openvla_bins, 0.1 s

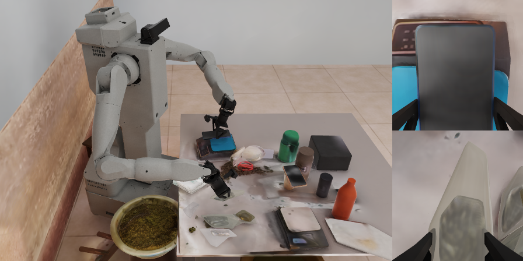R 142 311 1742, 44 62 65, 38 52 -76, 46. L 120 18 2137, -32 80 50, -14 -56 82, 77. Camera 1334, 0 -83 -56

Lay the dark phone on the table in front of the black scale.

131 113 142 127 117 120 3 118 130 127 129 108 116 179
